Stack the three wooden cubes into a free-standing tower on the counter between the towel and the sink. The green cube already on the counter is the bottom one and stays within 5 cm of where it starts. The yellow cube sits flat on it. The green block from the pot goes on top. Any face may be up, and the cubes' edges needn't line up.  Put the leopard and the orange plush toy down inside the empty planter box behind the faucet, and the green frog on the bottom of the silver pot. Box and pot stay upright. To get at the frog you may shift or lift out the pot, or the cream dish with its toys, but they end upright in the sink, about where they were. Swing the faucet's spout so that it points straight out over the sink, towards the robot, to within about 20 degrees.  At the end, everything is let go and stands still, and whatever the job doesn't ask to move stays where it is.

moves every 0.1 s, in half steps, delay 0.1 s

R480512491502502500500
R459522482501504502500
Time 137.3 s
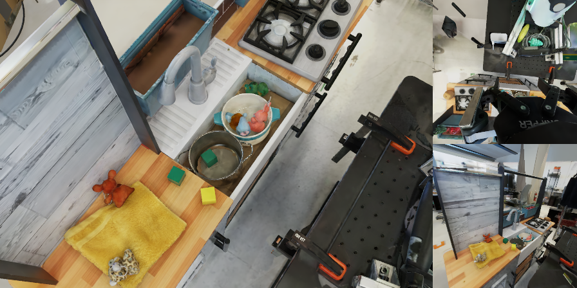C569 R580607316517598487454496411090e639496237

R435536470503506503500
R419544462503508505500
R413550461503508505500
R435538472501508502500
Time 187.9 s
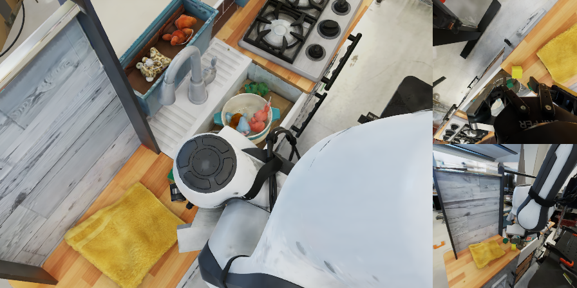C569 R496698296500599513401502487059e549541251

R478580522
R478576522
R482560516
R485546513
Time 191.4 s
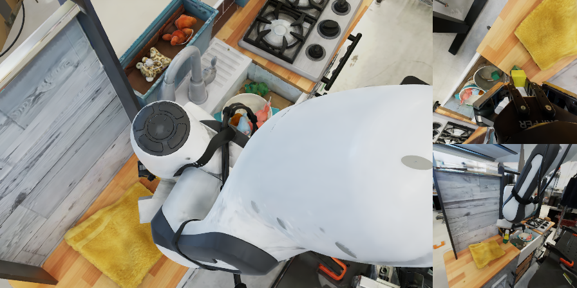C569 R479697307496599513401497488030e547548256

R491510520501498494490
R493512519501498494490
R494510517501498494490
R497506514501498494490
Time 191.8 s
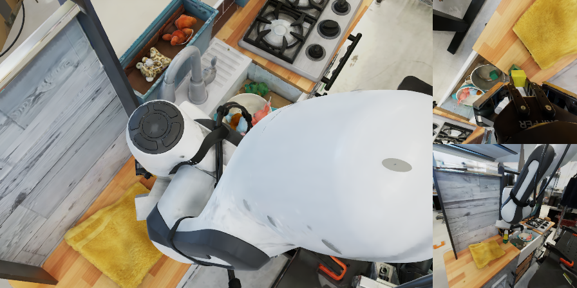C569 R477699308496599513401498487030e546551257

R497500512
R500494510
R500492510
R502490511
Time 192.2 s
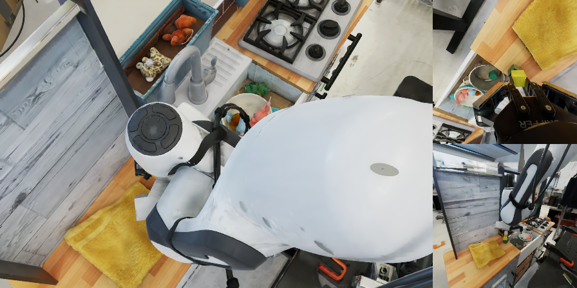C569 R477701309496599514401498487030e545553257

R502490509
R502490509
R503492507
R501494504
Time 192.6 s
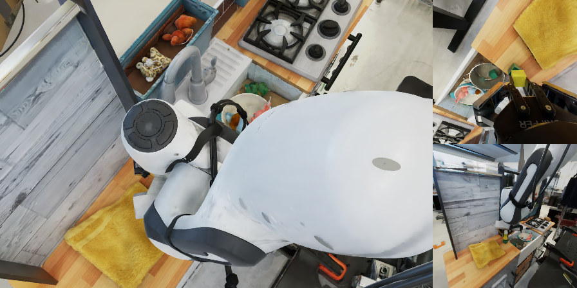C569 R477700310498599514401500486030e545553258

R502496500
R502496499
R503498497
R503498497
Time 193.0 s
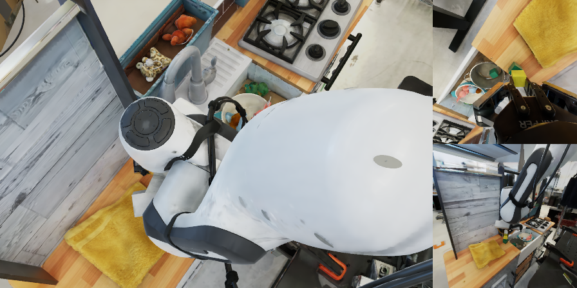C569 R477700310498599514401500486030e545553258

R503498497
R503498497
R503498497
R503498497
R503498497
R503498497
R503498497
R503498497
R502498499
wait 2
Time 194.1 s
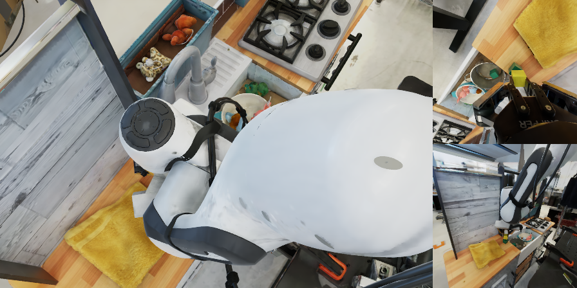C569 R477700310499599514401500487030e545552258

hold
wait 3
R500508500
R500516500498498501490
R500520500
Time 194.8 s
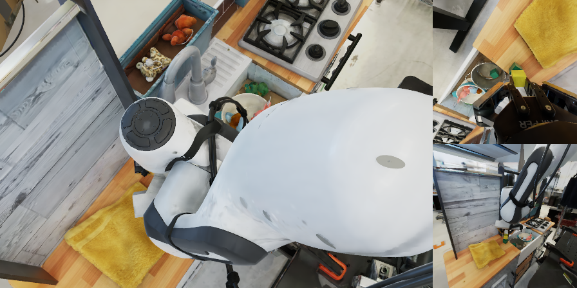C569 R477700310499599514401501487030e545552258

R498524500
R496522501
R493520504
R492518506
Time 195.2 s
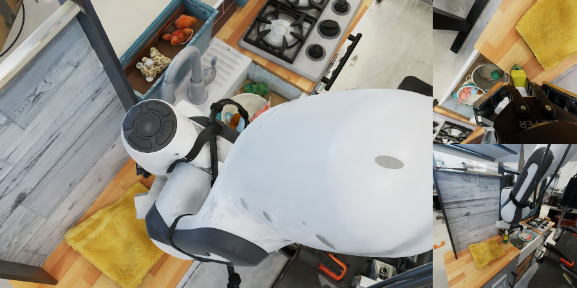C569 R478700309499599513401501487030e545552258

R492518506
R492518506
R492518506
R490516506
R490512508
R488508505500498502520
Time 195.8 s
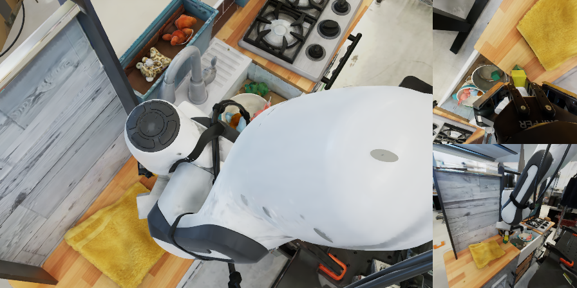C569 R479702310499599512401500486030e545553259

R489504504500498502520
R492500500500498500520
R496500499500500500513
hold
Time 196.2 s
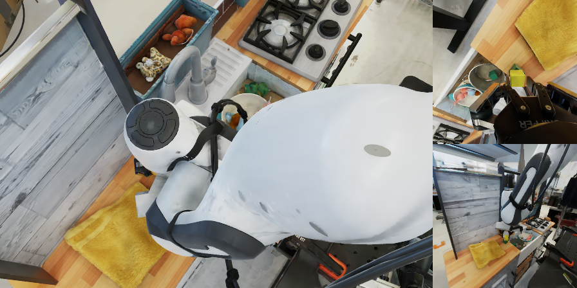C569 R477703310498599512401499485048e545554260

hold
R504498499
R504498499
R504498499
R502498499
R504498499
R504498499
R503478495
R504456493
R505424487
R510398484
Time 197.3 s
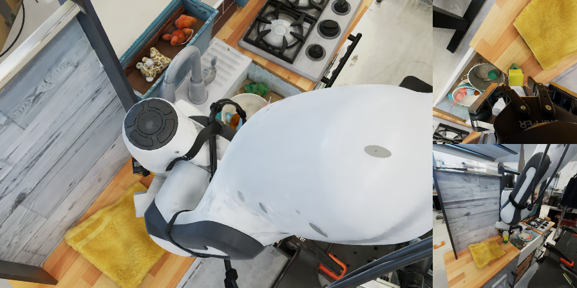C569 R476700310497599513401499485050e546552259

R536398494500492498500
R564408507500482500500
R587450525500472500494
R598488538501468502494
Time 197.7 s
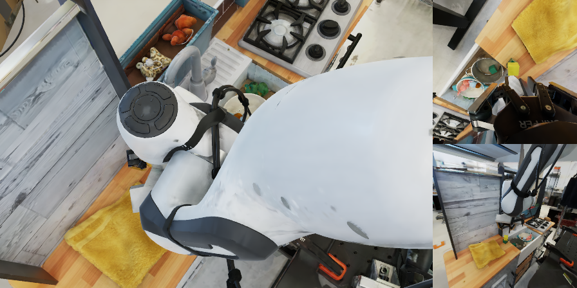C569 R479689312495599513402498480048e549544260

R595514541501466504500
R582538536503462507500
R567548530503460507500
R547540519503464507500
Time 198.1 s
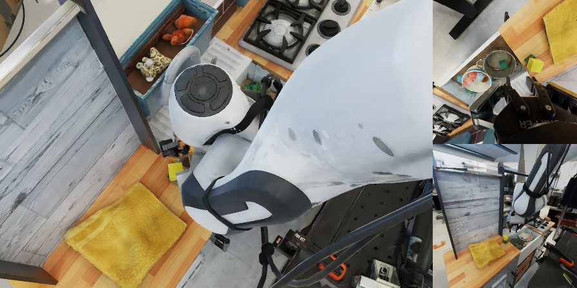C569 R490693318492599513406497466044e552542267

R533544516503466507500
R522544511503470507500
R517542508503472507500
R515538508503476507500
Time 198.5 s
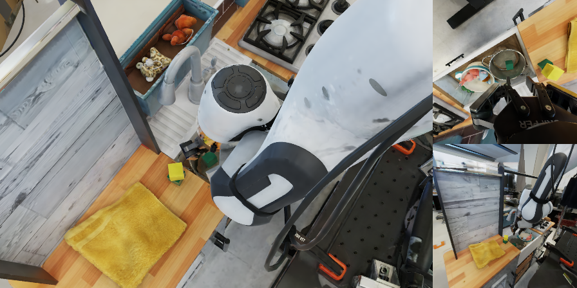C569 R497701322488598512413495451044e554545276

R511532507503480507500
R507524506501484506500
R503520505501486504500
R499516504501486504500
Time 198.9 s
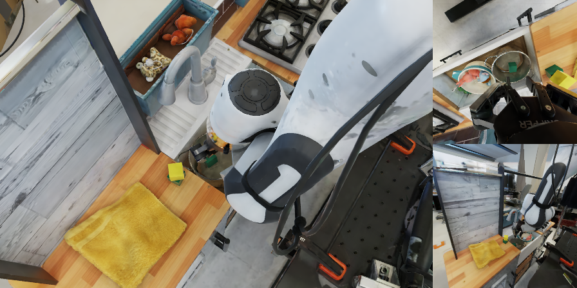C569 R499706323486598512416494445044e555549281

R497516505503488505500
R497518505503488505500
R495518505501488504500
R493512503501490504500
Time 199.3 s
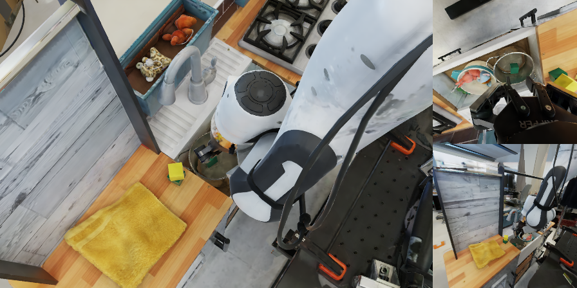C569 R501708323485598511419494442044e555550283

R491508504501494504500
R489502504501494504500
R487502501501496504500
R487502501501496504500
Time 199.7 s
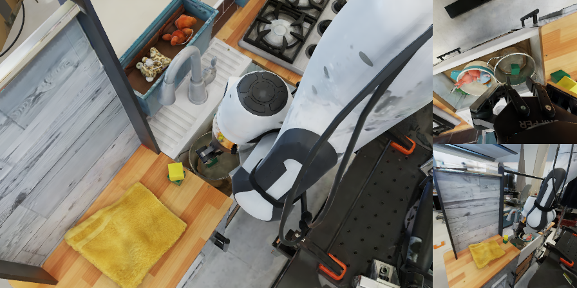C569 R501708324485598511419494441044e555551284

R489502502501496504500
R493502503
R495502503
hold
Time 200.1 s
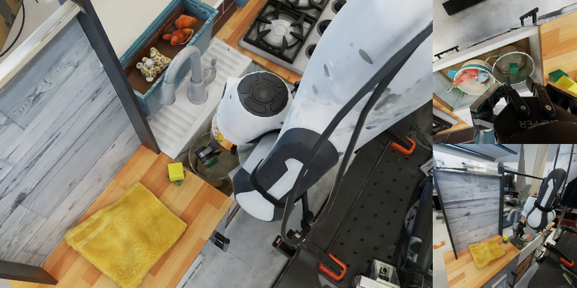C569 R500709324483598511420493440044e556551285

hold
hold
hold
hold
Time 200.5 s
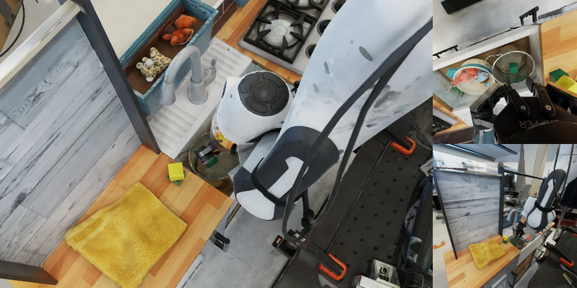C569 R499709324482598511421493440044e556552286

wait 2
R500520502496500501500
R495540503494500501500
R492568508489498502500
R489590514485498501500
R490580514485498501500
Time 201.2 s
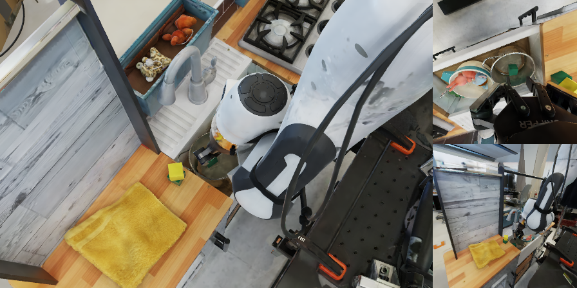C569 R499713324481598509421490440044e557556288

R489572514487498501500
R487562511490498500500
R485554505492498498500
R485550501495498497500
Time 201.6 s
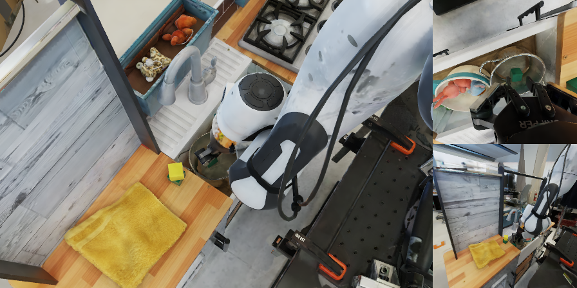C569 R498724326480598503421486441044e559567295

R486548499
R488546499
R490546500
R490546500
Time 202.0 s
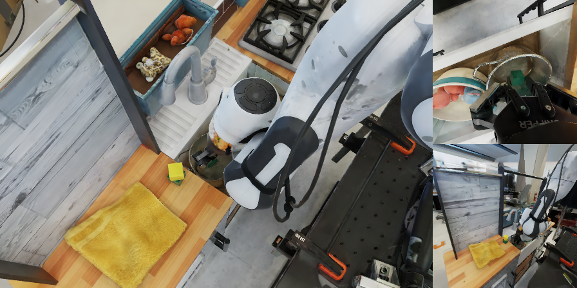C569 R496730326480598503421485441044e559573296

R492534498
R494522499
R497512497
R499506496
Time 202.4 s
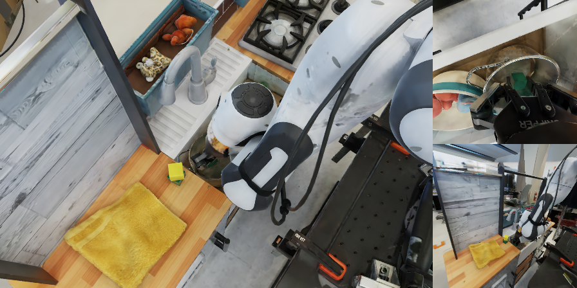C569 R495734327479598503421485441044e559577296

R501506496
R501504494
R501504496499496498460
R501502496500498498460
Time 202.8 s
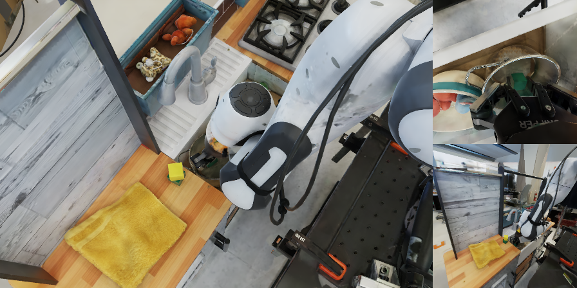C569 R495734326480598502421485440042e559578296

R502502499500498498460
R502502499500500498467
R504502499500500498468
R504502499500500500468
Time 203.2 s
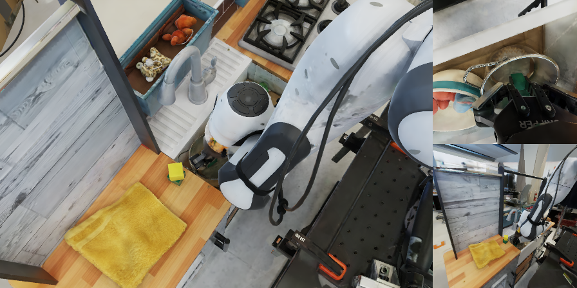C569 R495734326481598501422485440032e558577295

R504502499
R504502499
R504502499
R504502499
R509482498
R513462499
R517438498
R521414497
R521392499
R521378499
